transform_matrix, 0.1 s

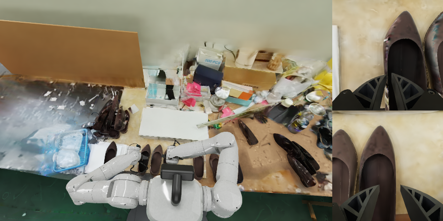R 286 11 94, 21 -1 -98, -6 -100 0, 34. L 284 252 73, 24 -1 -97, -3 -100 0, 18. Camera -88 36 1347, 53 3 -84, 8 -100 1
right matrix: 0.975 -0.061 0.212 0.286 -0.060 -0.998 -0.012 0.011 0.213 -0.001 -0.977 0.094; gripper: 0.034
left matrix: 0.971 -0.029 0.237 0.284 -0.028 -1.000 -0.008 0.252 0.238 0.001 -0.971 0.073; gripper: 0.018

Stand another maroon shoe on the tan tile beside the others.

right matrix: 0.975 -0.066 0.214 0.286 -0.065 -0.998 -0.013 -0.005 0.214 -0.002 -0.977 0.095
left matrix: 0.967 -0.029 0.252 0.287 -0.029 -1.000 -0.006 0.255 0.252 -0.001 -0.968 0.079
